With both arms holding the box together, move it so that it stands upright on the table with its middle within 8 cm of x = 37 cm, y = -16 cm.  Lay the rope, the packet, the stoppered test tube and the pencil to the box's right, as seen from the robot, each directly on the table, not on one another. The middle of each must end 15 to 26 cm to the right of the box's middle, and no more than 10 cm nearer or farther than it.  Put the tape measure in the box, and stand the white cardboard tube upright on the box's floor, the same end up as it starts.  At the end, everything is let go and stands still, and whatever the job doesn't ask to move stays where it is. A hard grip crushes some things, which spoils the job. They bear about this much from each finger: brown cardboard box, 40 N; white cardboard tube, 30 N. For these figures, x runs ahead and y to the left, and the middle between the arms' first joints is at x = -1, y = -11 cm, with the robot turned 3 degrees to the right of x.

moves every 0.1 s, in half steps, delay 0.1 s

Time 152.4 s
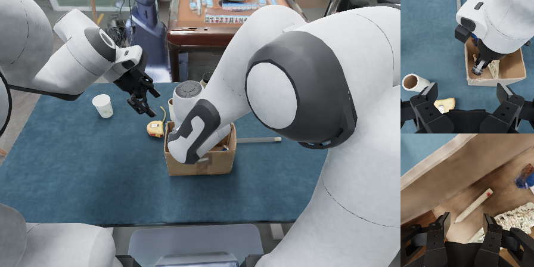C552 R491683374497599512584509447047e538539304 L466638386554584499498500400085e433529280

R499512504
R500510502
R500512502
R500516502
R500516502
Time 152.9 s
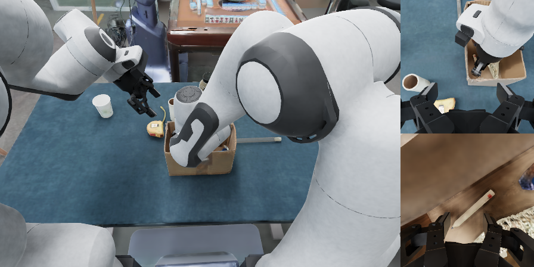C552 R491687375497599512584509447047e536541307 L466638386554584499498500400085e433529280

R498514501
R498508501
hold
hold
hold
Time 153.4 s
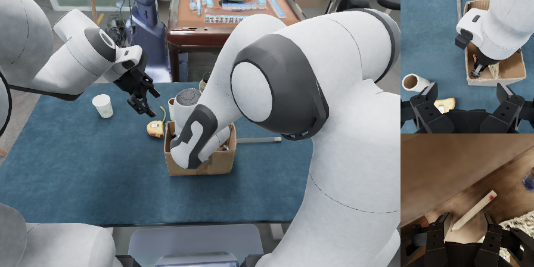C552 R491690375497599513584509447047e535542309 L466638386554584499498500400085e433529280

hold
R503498495496502499471
R504498491494504499471
R505502487490504498475
R503504486490504498484
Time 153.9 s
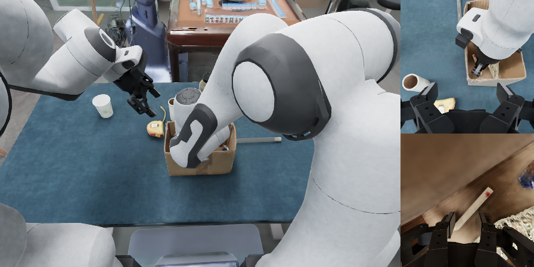C552 R491689373498600510583507445025e535542308 L466638386554584499498500400085e433529280

R505508489491504496494
R505508487493502496500
R502506490492502498500
R502502492494502499500
R501502496
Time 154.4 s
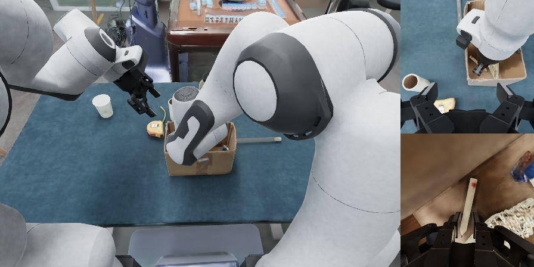C552 R492690371501600504582501443018e535542308 L466638386554584499498500400085e433529280

hold
hold
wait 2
R498500500500500500482
R498500500500500500482
R498472500500500500485
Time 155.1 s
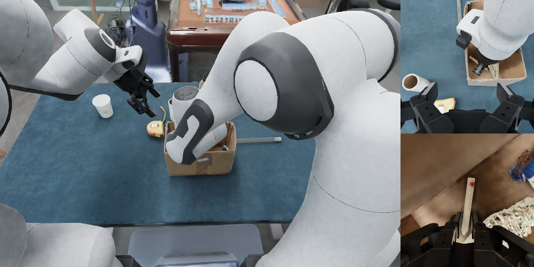C552 R492690371501600503582501443012e536541307 L466638386554584499498500400085e433529280

R500444500500500500491
R504410499500500500491
R505400497498502500491
R514406495498514500491
R523410497498524500491
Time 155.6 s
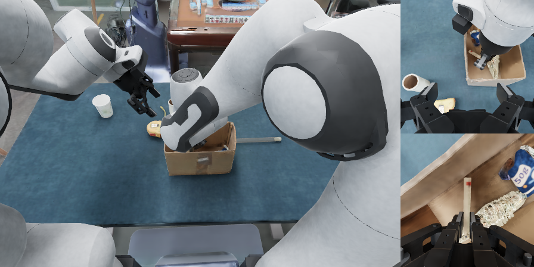C552 R492673371501600503580501441009e541535297 L466638386554584499498500400085e433529280

R533420498500530500491
R536428496500534500491
R536434496500536500491
R534432496500538500491
R530440497500532500491
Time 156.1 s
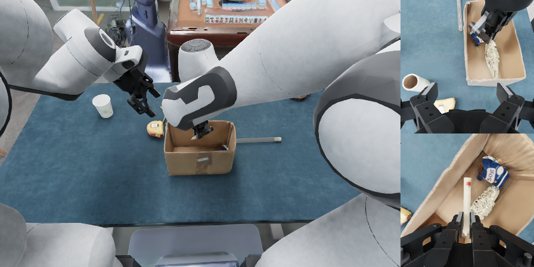C552 R500654371502600503559501419009e548530282 L466638386554584499498500400085e433529280

R523450497498524500491
R513478499498512500491
R504492499
hold
hold
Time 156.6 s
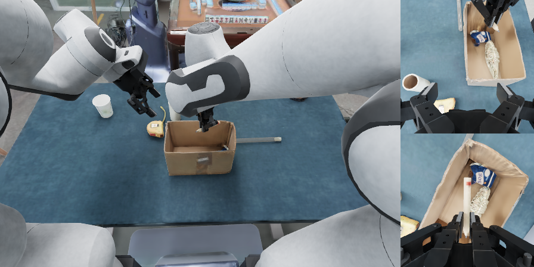C552 R504646371503600502547500412009e551529276 L466638386554584499498500400085e433529280

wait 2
R527498509500508500491
R552498515500516500491
R573500520500518500491
R572500517500518498491
R564500518500518498491
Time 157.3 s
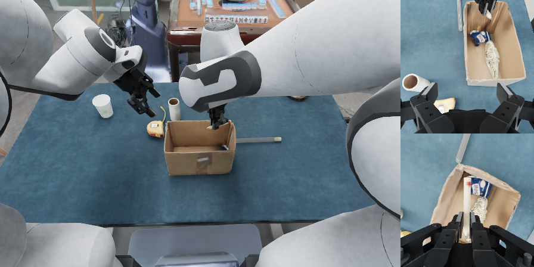C552 R515646374503600501537500407009e553529275 L466638386554584499498500400085e433529280

R565498520500520500491
R568498518500520500491
R568500518500518500491
R566504518500518498491
R566508518500518500491
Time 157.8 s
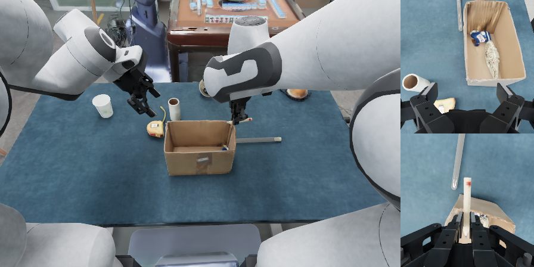C552 R532646379503600501519501402009e555529276 L466638386554584499498500400085e433529280

R565512520500518500491
R545534517500512500491
R528558511500508500491
R517568506500506498491
R513568505
